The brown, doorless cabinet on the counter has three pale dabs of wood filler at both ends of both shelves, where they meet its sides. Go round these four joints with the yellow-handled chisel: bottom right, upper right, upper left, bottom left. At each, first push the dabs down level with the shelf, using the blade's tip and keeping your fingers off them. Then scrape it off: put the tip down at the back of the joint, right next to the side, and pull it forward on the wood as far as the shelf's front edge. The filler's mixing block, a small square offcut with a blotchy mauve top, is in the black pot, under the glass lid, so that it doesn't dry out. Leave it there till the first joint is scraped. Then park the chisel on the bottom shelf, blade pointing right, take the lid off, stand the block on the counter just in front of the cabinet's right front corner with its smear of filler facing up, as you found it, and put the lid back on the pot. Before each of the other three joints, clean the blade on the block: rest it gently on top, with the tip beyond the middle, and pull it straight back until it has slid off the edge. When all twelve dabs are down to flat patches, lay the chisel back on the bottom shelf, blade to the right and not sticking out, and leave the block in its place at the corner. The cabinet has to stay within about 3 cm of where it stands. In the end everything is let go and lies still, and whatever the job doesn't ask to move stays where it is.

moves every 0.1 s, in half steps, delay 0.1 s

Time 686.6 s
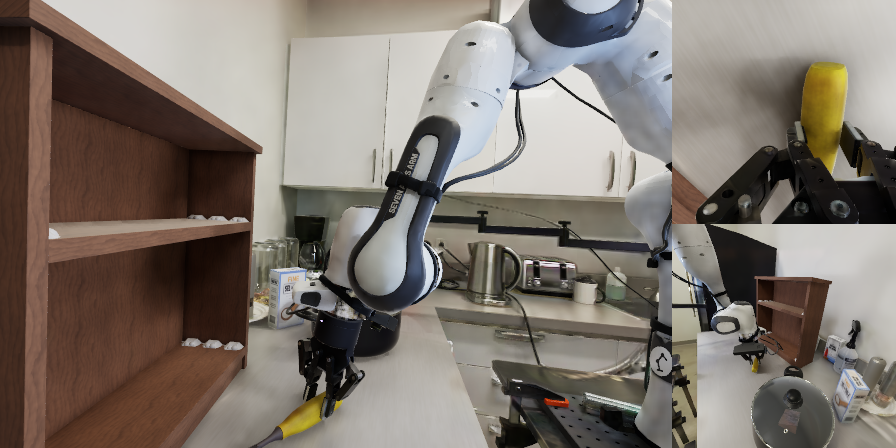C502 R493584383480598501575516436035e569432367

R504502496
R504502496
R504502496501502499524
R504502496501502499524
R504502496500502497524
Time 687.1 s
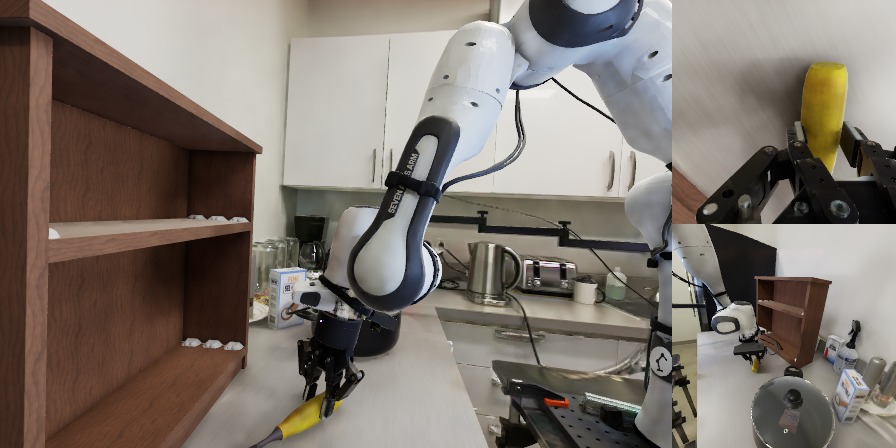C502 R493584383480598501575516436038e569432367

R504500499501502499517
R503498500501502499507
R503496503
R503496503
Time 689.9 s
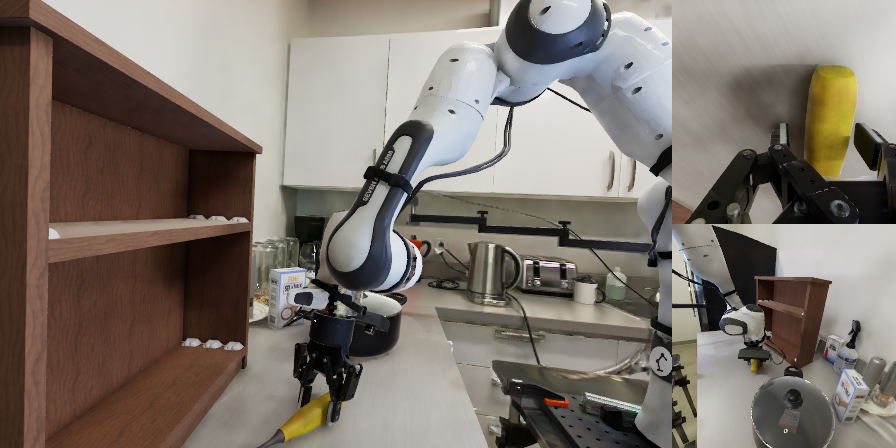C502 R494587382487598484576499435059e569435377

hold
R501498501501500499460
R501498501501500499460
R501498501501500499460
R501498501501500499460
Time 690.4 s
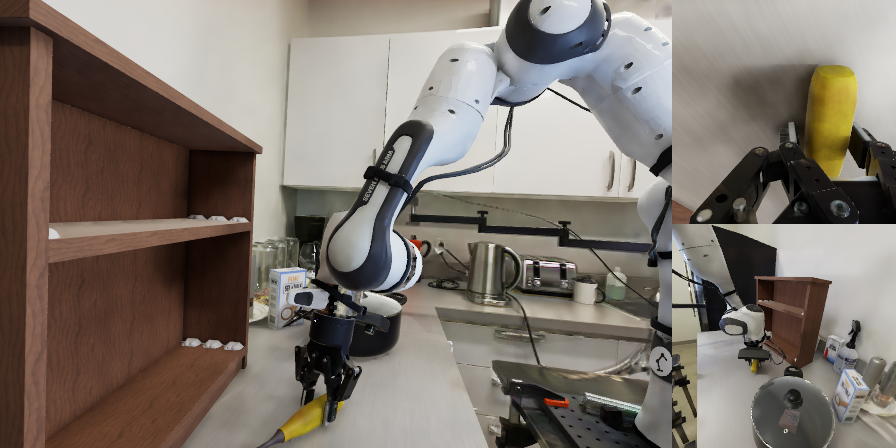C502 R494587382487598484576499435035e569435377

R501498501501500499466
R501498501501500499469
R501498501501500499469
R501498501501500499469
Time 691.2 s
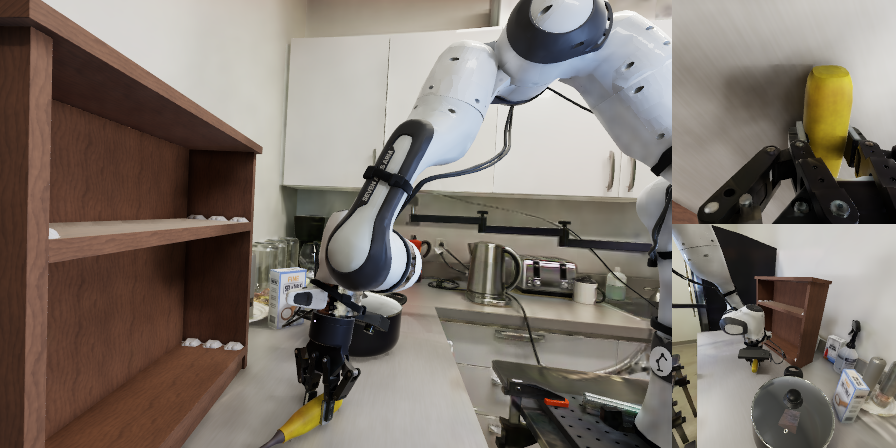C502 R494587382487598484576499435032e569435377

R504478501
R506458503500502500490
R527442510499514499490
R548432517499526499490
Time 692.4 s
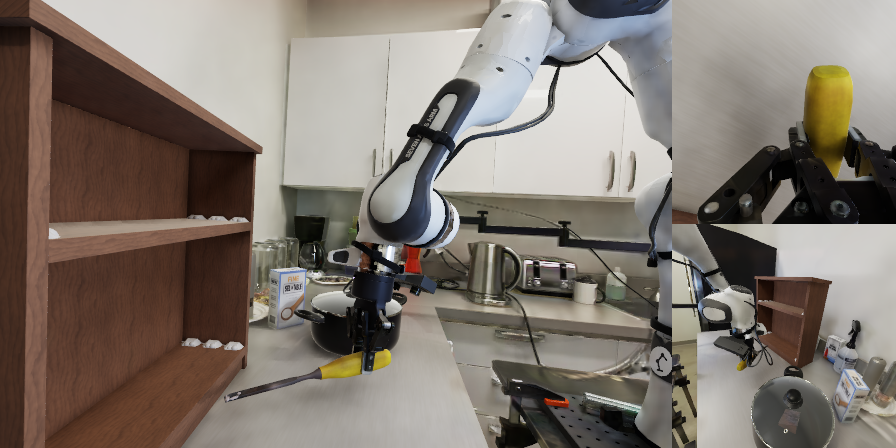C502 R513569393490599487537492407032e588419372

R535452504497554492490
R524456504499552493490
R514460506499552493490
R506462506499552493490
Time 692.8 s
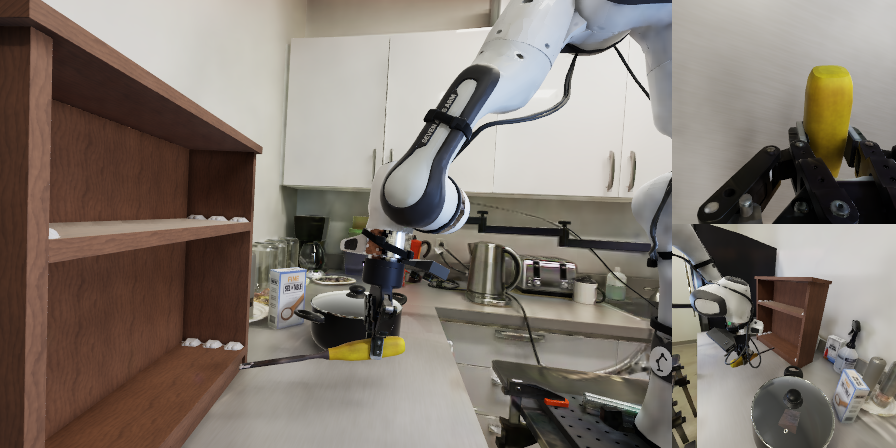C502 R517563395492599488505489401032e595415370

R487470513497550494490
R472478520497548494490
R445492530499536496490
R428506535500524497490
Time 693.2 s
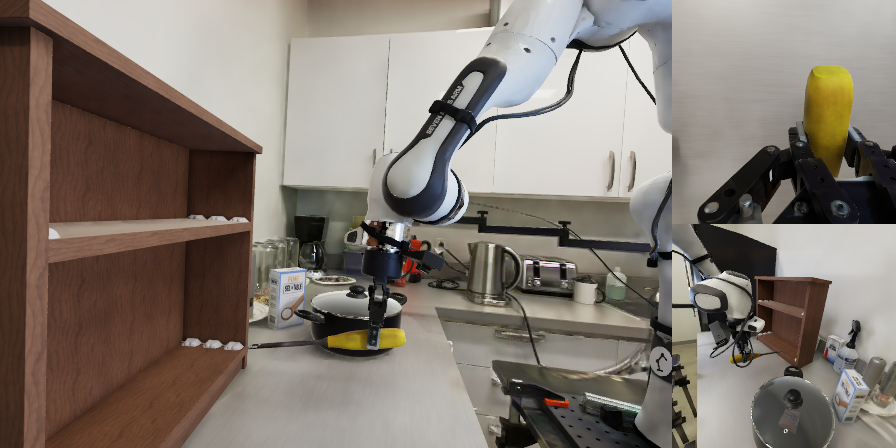C502 R516560396492599489483488402032e596414370

R428516532500514497490
R429526531500508497490
R435530528
R443528525
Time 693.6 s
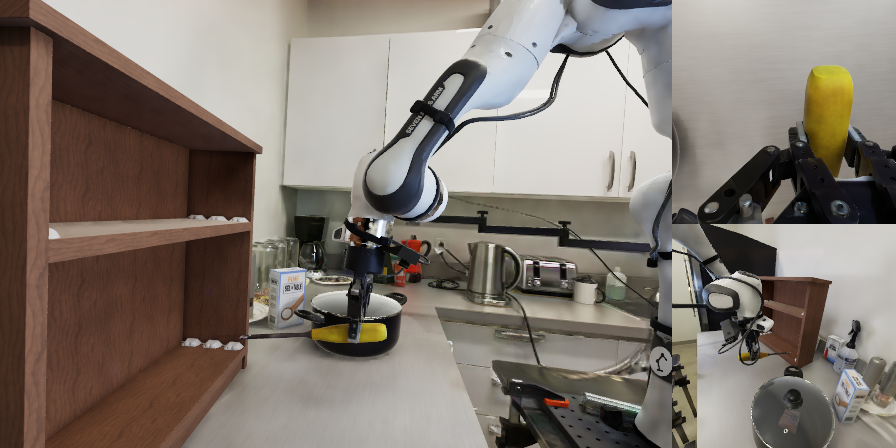C502 R507560400493599489474488404032e591417371

R456522521
R470516518500502500490
R479510516
R486506514499504501490
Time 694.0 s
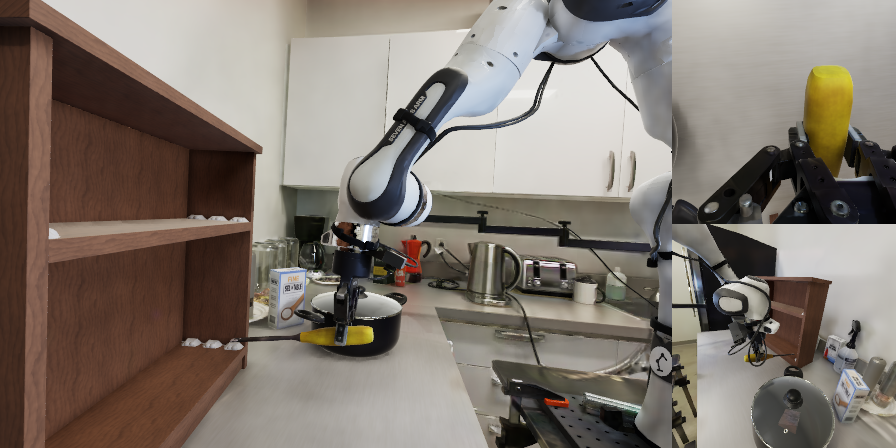C502 R503562403493599490473488404032e586420372

R487506513
R489506514499506501490
R489506514
R489506514
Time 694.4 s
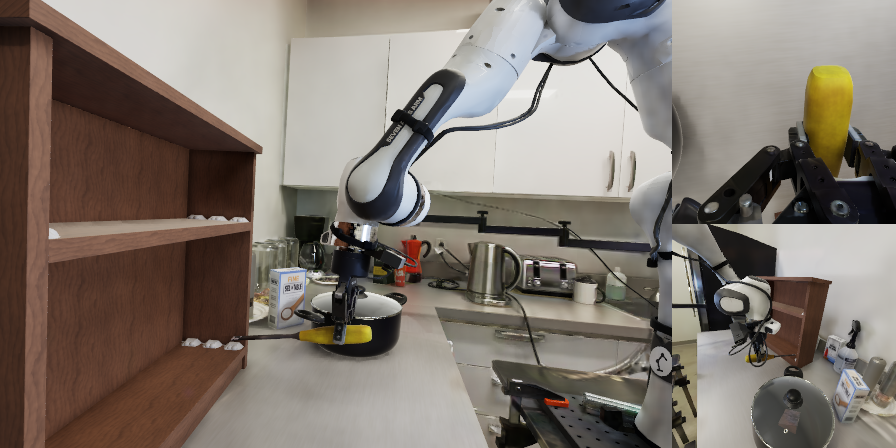C502 R503562404493599490471489405032e586420372

R489506514499504501490
R489508514
R489508514499506501490
R489508514499506501490
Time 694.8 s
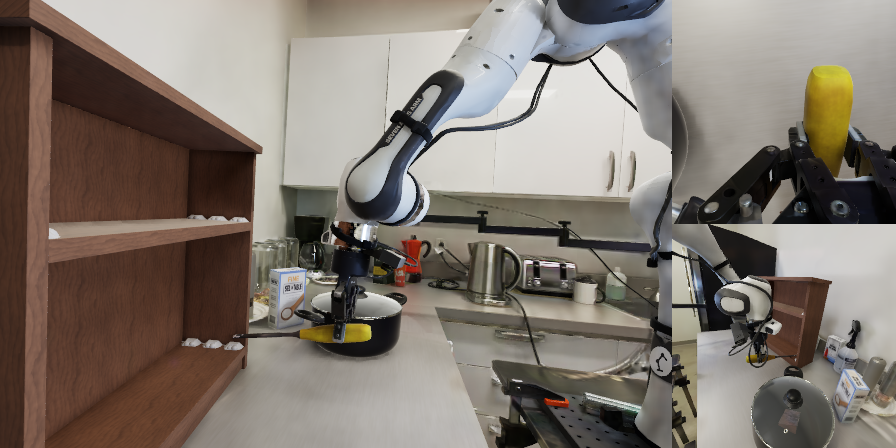C502 R503562405493599491469489405032e586420373

R489508514499506501490
R487506513
R487506513497504503490
R487506516497506503490
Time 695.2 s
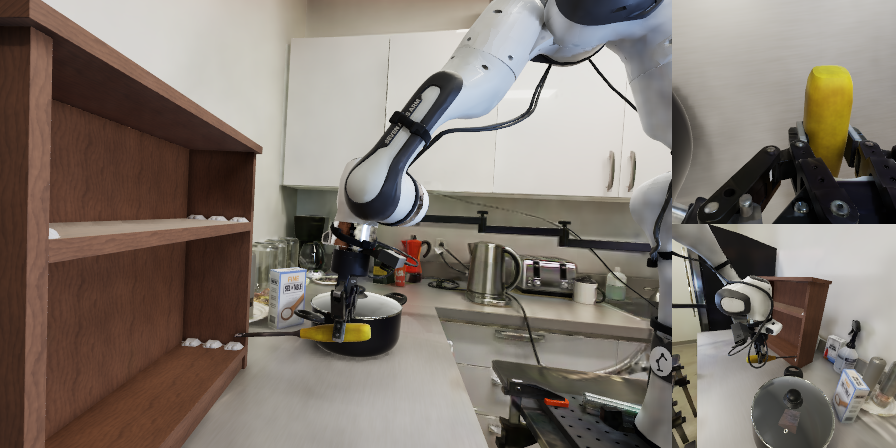C502 R503562406493599491468489406032e586420373

R500500500500500500490
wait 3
R499508496
R497516489501496501490
R494522489
R493528490500496500490
R486528494501498501490
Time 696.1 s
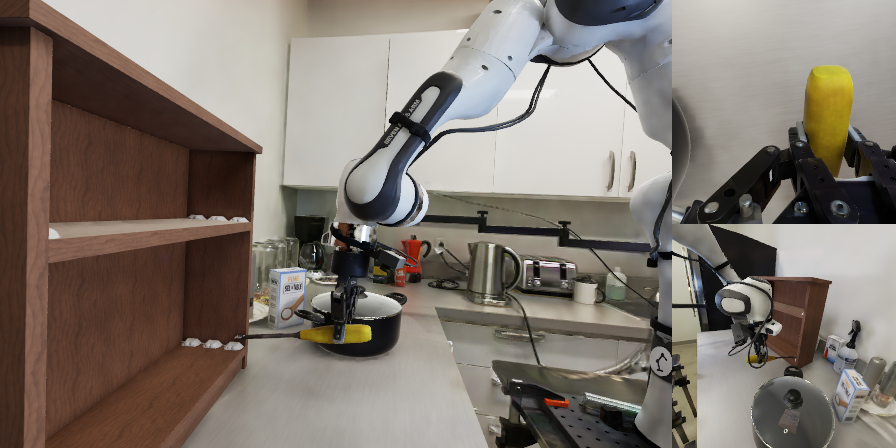C502 R503563405494599490468489406032e585421373

R480524500501502504490
R477522503
R476520504
R477522503
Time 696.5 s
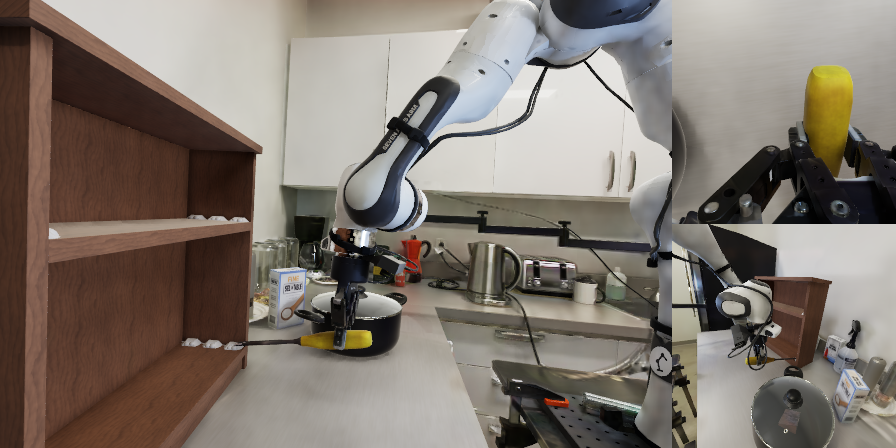C502 R503565405495599490468489406032e584421373

R479522501500502503490
R479524501
R479526501
R482526501
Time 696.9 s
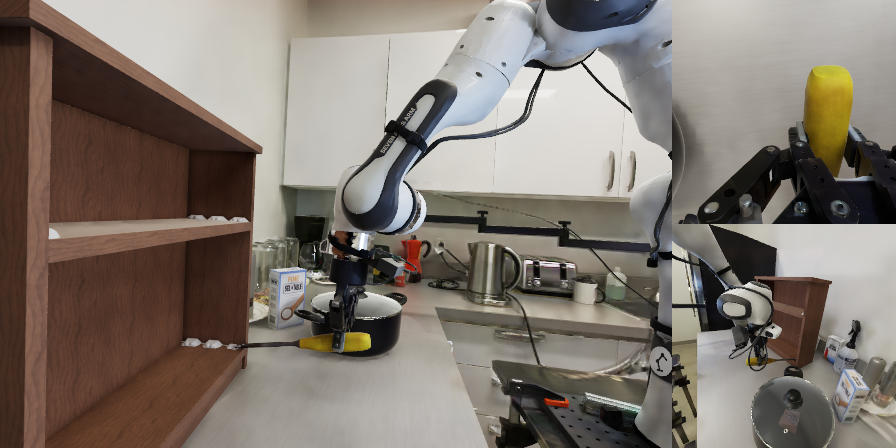C502 R503567405495599491468490406032e582422373

R482526501
R482526501500502503490
R482526501
R482528501499502501490
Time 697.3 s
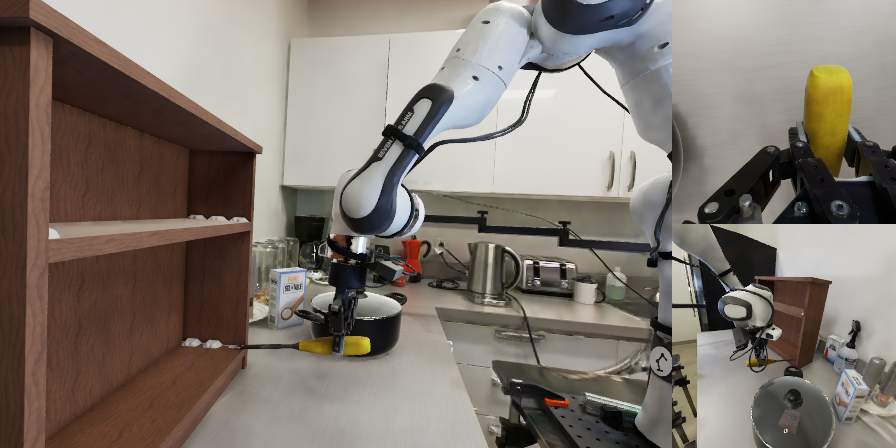C502 R503568405496599491468490406032e581423373

R482528501
R482528501
R482528501
R482528501
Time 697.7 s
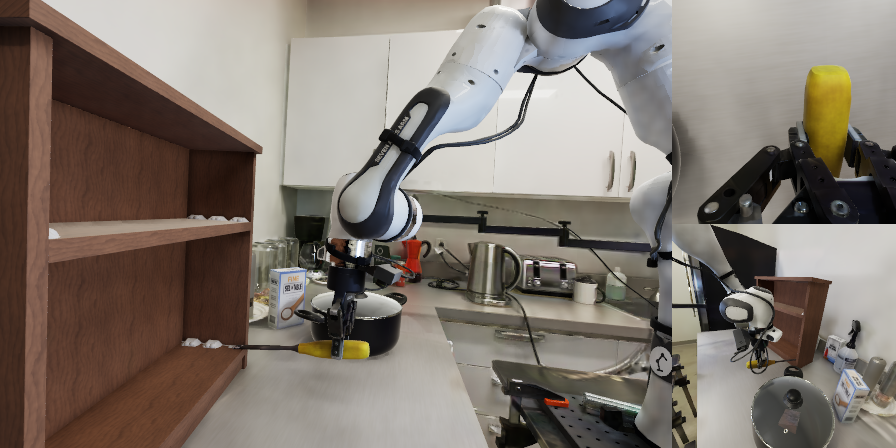C502 R502570405497600491468490406032e580424374

R482528501499502501490
R482512501
R482498501
R483496500
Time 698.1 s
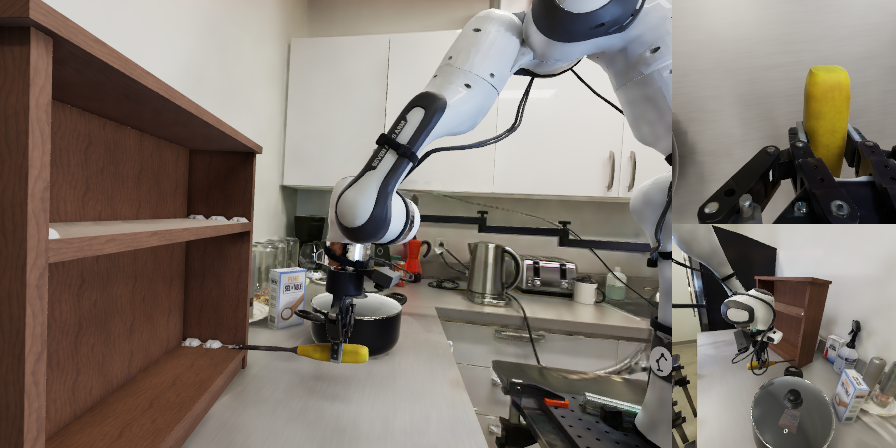C502 R502571405497600491467490406032e578425374

R487496499
R490498499
R492500497
R492500497
R492500497
R492500497
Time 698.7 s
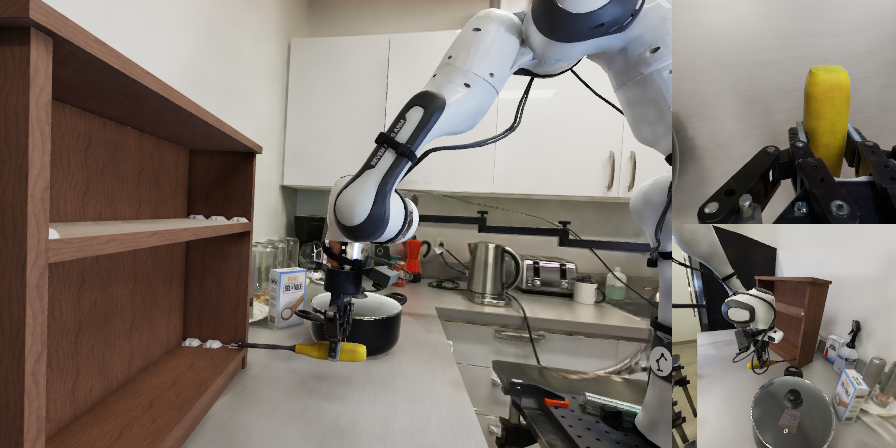C502 R501571406497600491467490406032e578425374

R494500497
R497502497
hold
hold
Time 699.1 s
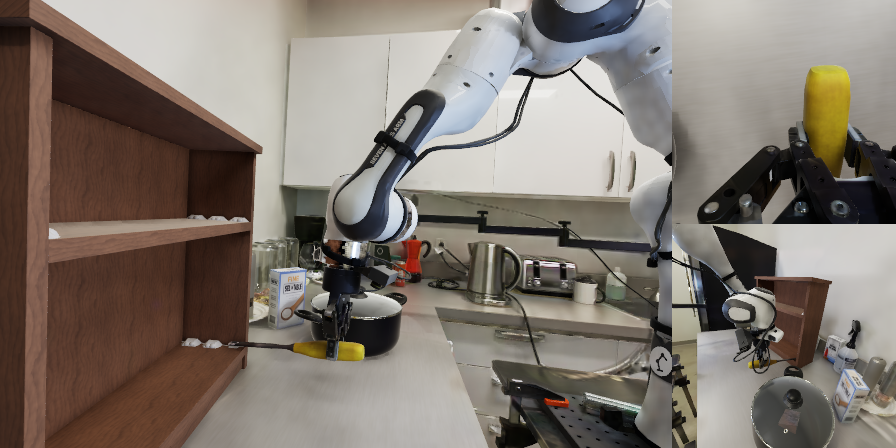C502 R500571405497599491467490406032e578425374

hold
hold
R496496496500498503490
R490490493501496507490
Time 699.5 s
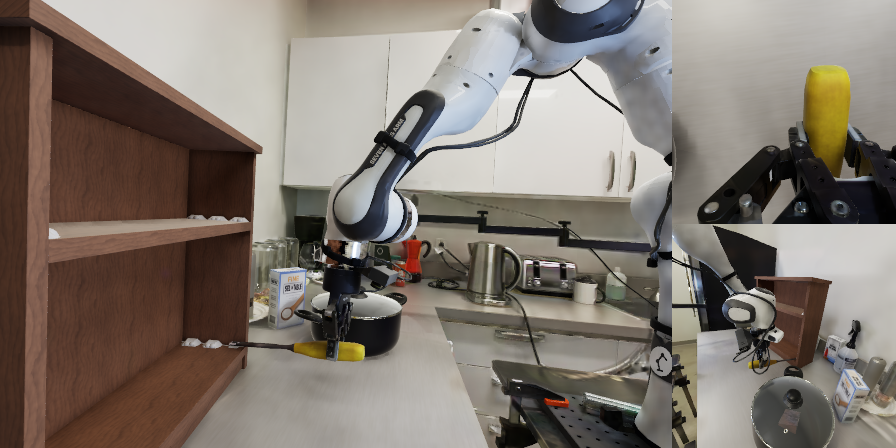C502 R500571405496599490467489406032e578425374

R467480496501498507490
R445472501501498507490
R431474510503502508490
R426484514501504507490
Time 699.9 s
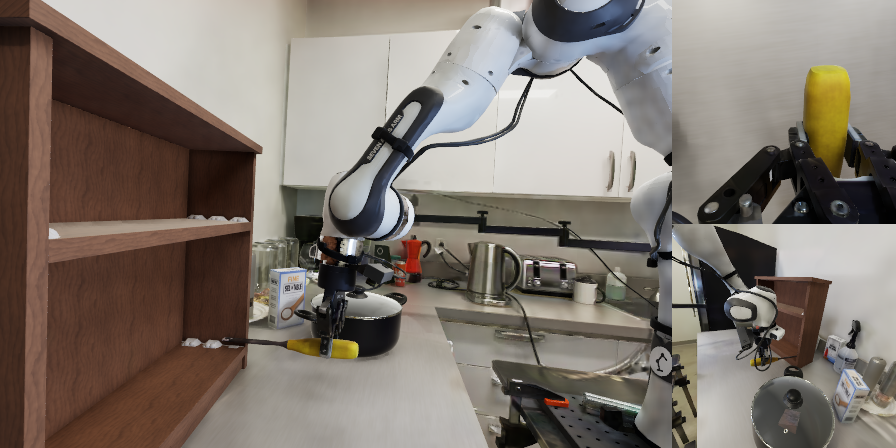C502 R494567405493599490468488406032e578426374

R459504510501500499490
R493522504501494493490
R500526503501496493490
R497524506503500497490
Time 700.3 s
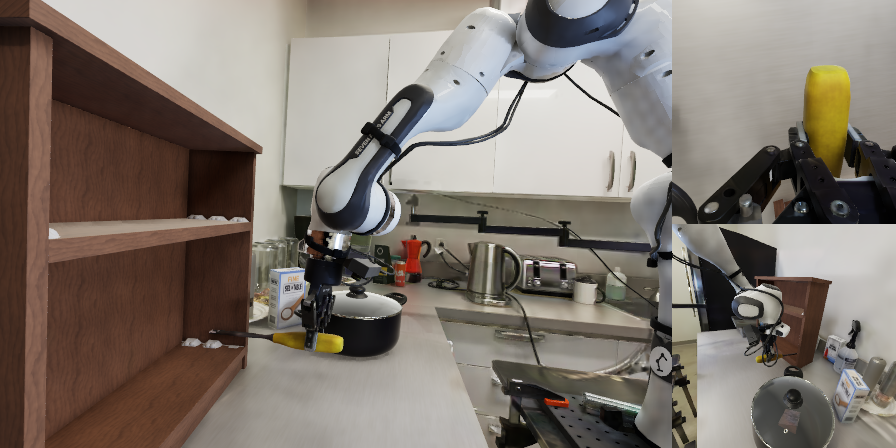C502 R490568405493599489467488406032e576428374

R493518507
R493514507
R494514506503500500490
R494514506
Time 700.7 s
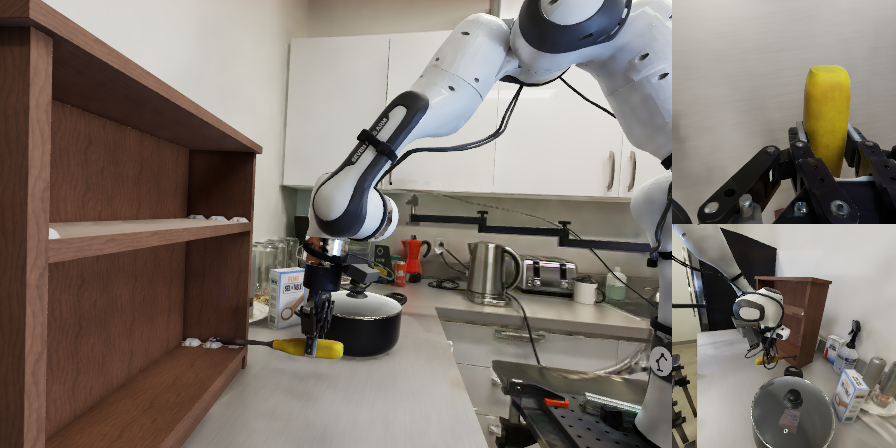C502 R490570405494599489467488406032e574429375

R494516506501500499490
R494516506
R494516506
R497516506
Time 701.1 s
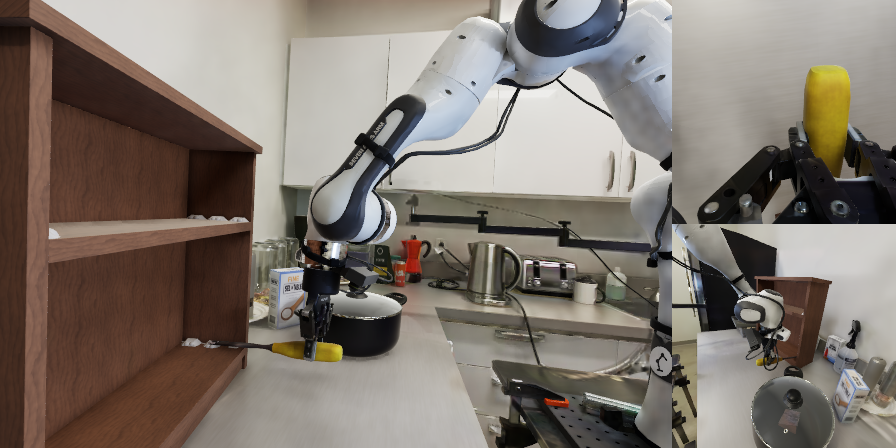C502 R489572405495599489467488406032e573430375

R499518504501500499490
R499518504
R499518504
R500500500
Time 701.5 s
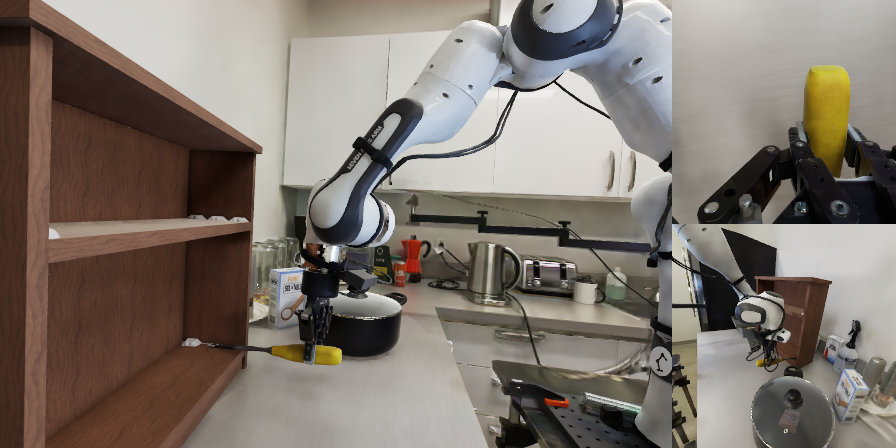C502 R489573405496599489467488406032e572431375

R500500500
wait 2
R496482499500500497490
R490464499501498493490
R465456501501500496490
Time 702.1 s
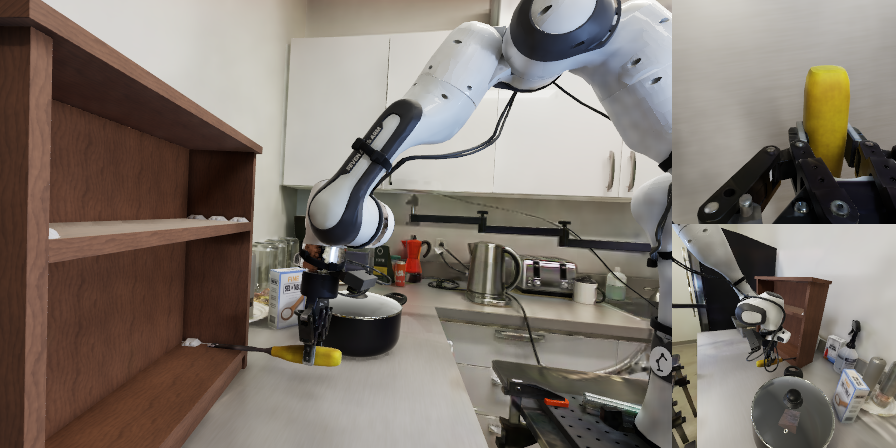C502 R489573405496599488467488406032e572431375

R443452506
R432466511503502500490
R428482516504504501490
R460506514506498494490
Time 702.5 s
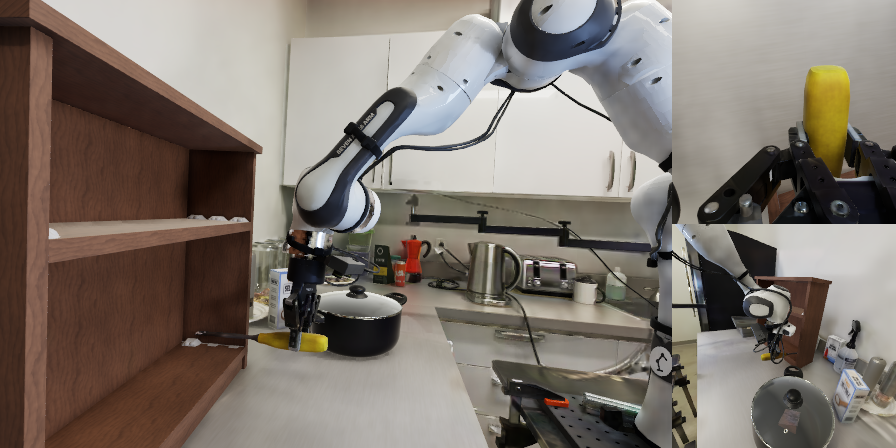C502 R480565405495599487466486407032e571432375

R494526508506492489490
R504530507506494492490
R497528508506498494490
R494520508506500497490
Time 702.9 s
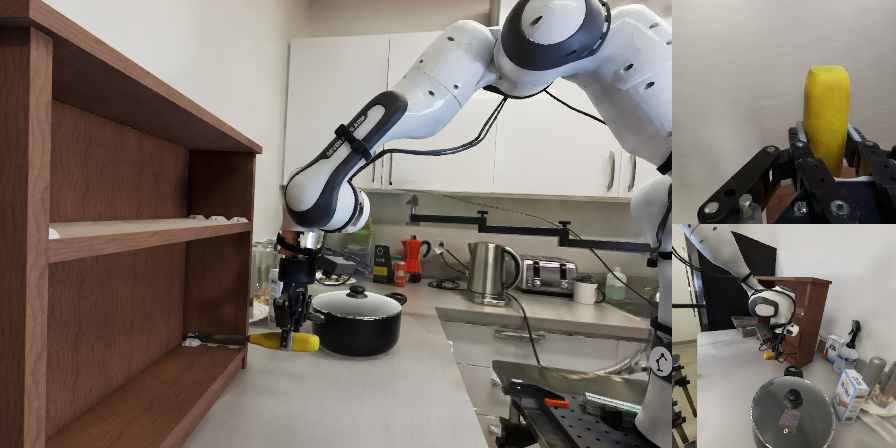C502 R478568405497599487467487407032e569435376

R493516510506500497490
R494516508
R497516508
R499516507506498497490
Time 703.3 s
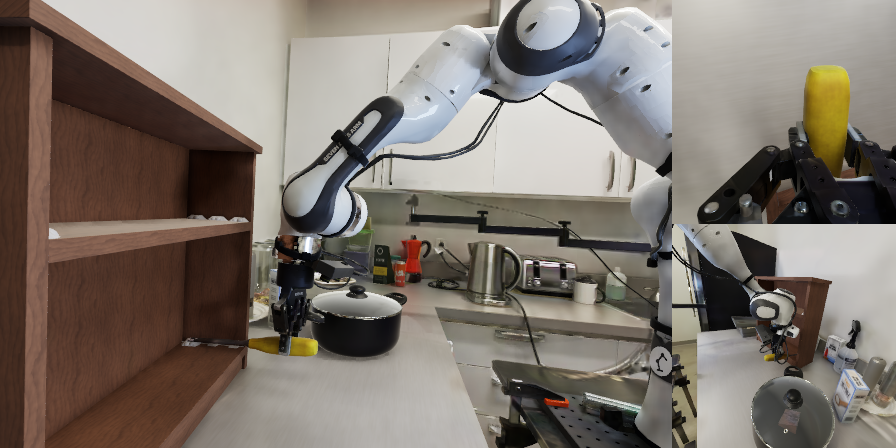C502 R478570406498599487466487407032e567436376

R499518507504498496490
R499518507504498496490
R499520507504498496490
R500520506504498496490
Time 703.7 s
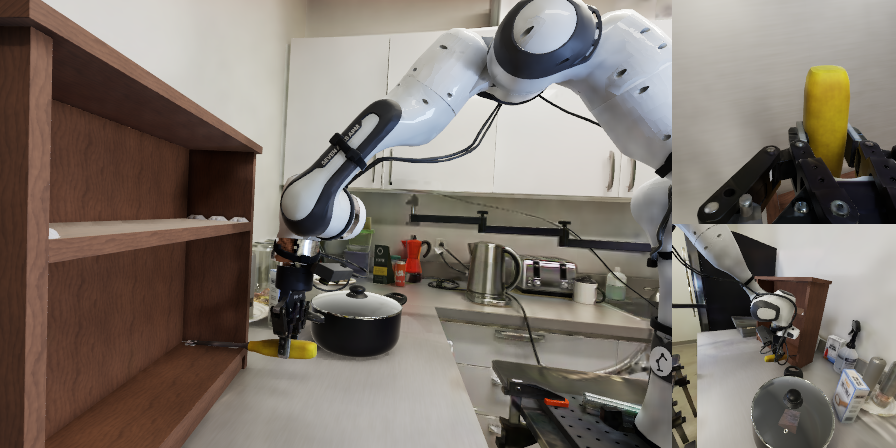C502 R477572406499599487466487407032e567437376

R500520506504498496490
R500500500500500500490
R500500500
hold
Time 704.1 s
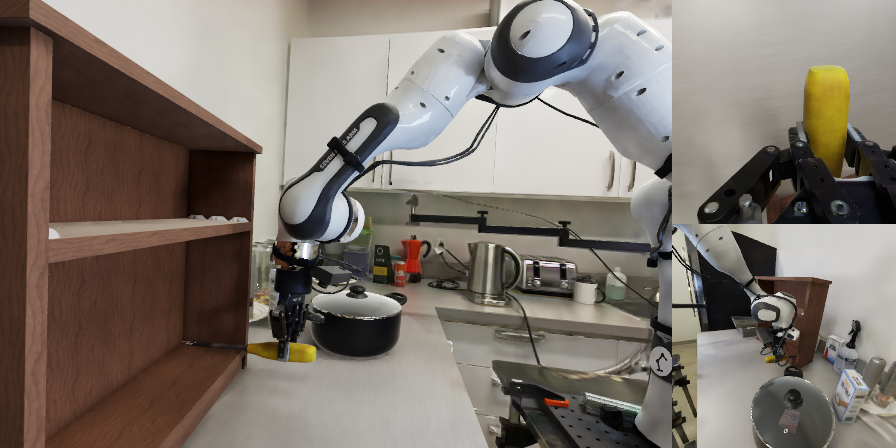C502 R477573406499599487466487407032e566438377

hold
R494486503503502500490
R486474506504502501490
R493474504506498497490
R506476503504492493490
R507486501504494493490
R501494504504498496490
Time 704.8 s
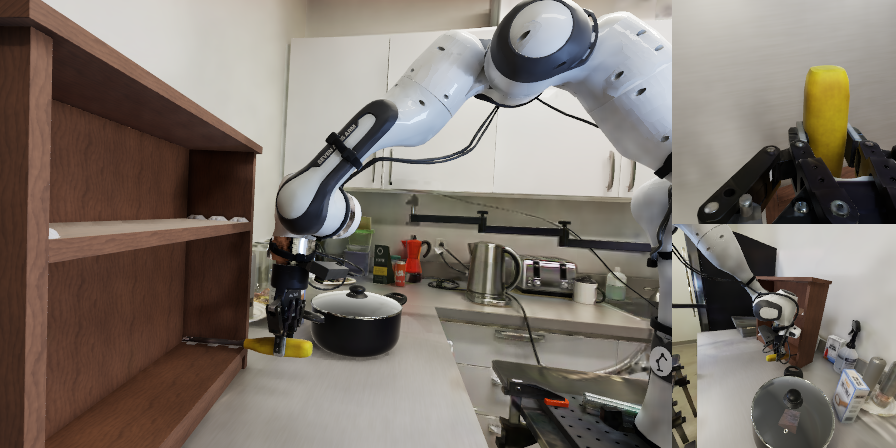C502 R475570406499599487467487406032e566438377

R500500506
R503506506504500496490
R503510506504500496490
R503514506504500496490
R503516506503498494490
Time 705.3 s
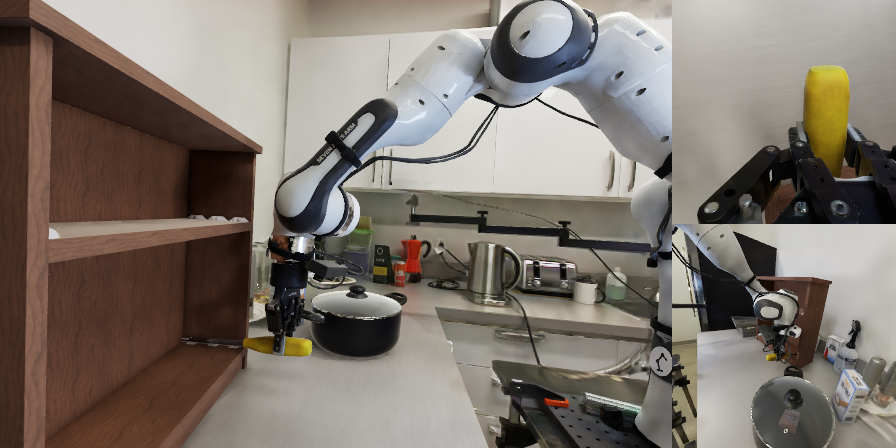C502 R475570406499599486467487407032e566438377

R501518507503498494490
R501518507503498494490
R500518508504498496490
R500518508504500496490
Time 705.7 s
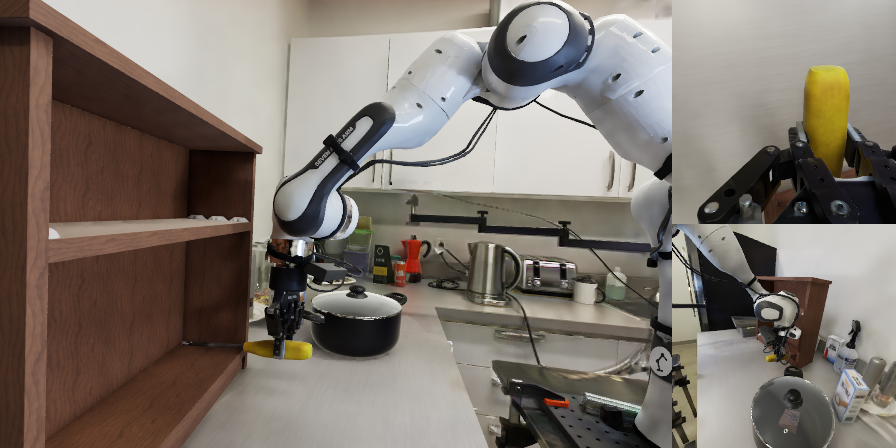C502 R475572406500599486467487407032e565439377

R500500500500500500490
R500500500
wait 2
R511500500
R521500501
R537498500500500497490
R551496497
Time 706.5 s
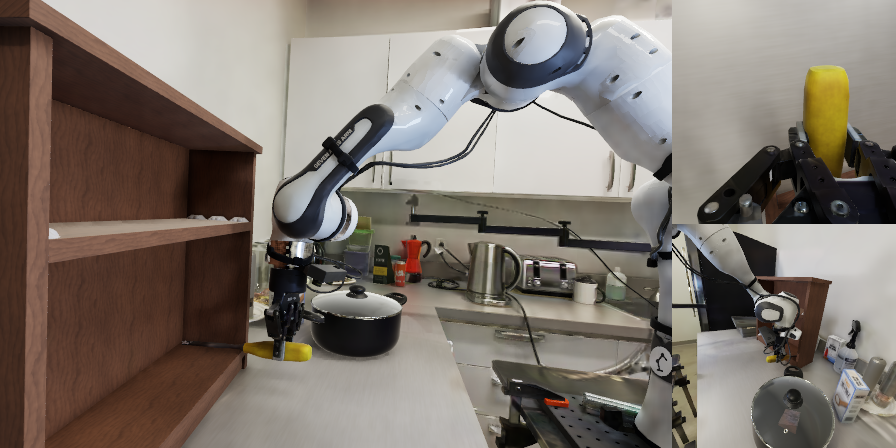C502 R476573406501599486466487407032e565440377

R562494494
R569490493
R574486492501498499490
R575486493
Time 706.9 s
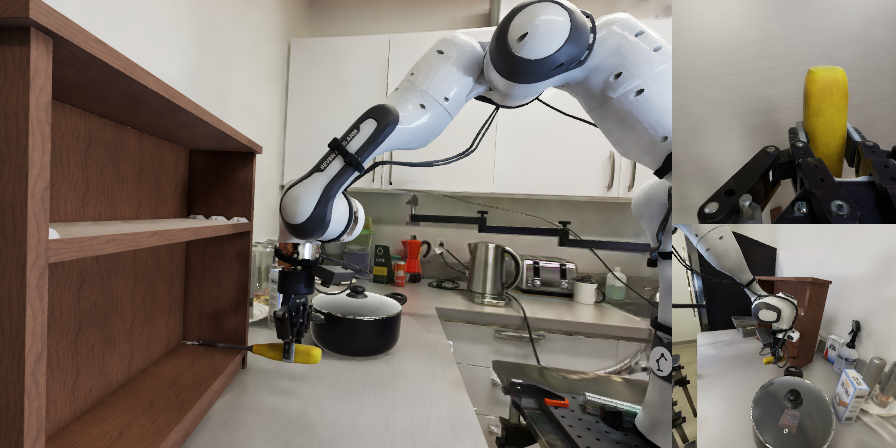C502 R481573406503599485465487407032e567438377

R576484494501496499490
R578484496
R581484496
R581484496503496500490
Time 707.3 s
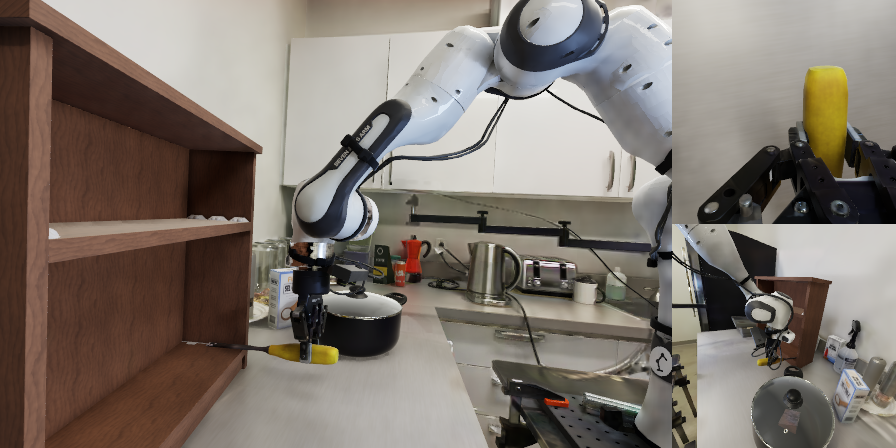C502 R489573405505599484465486407032e570434377

R583484496
R582484497
R583482499503496500490
R583482499
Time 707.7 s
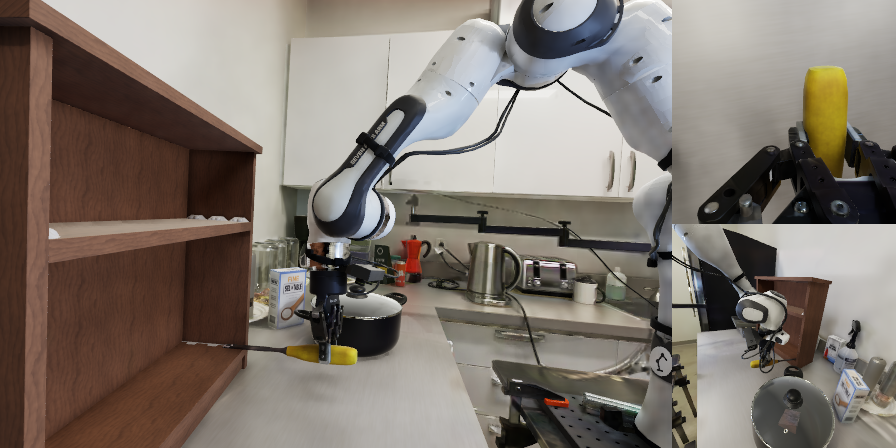C502 R498572404506598483464486408032e575429377

R585482500
R586482499504496501490
R585458486
R583434470506498503490
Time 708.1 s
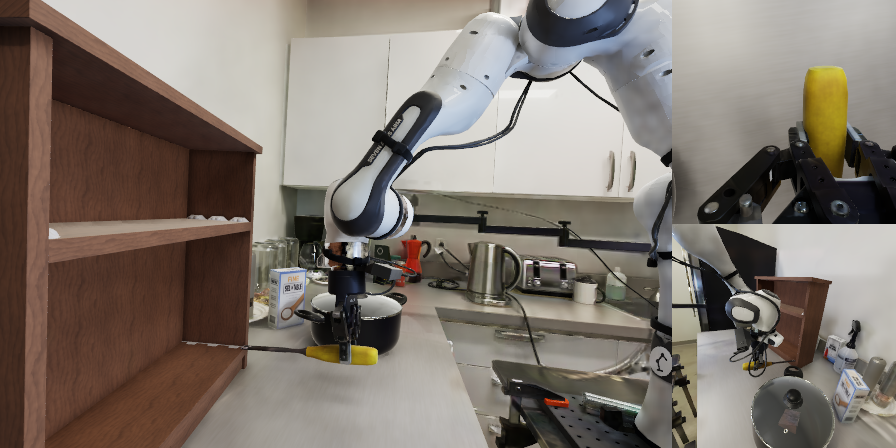C502 R510571403508598482464486408032e581424376

R554434446508512506490
R528442426511524506490
R511460426511526506490
R496478419513532507490
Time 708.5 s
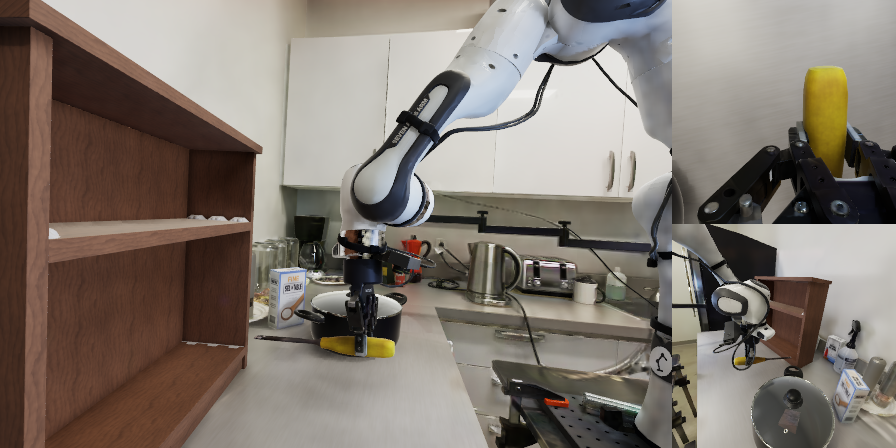C502 R513563394506598482456487411032e588419372

R484490419513536507490
R484496434511534506490
R479496431510536507490
R472494429511540508490
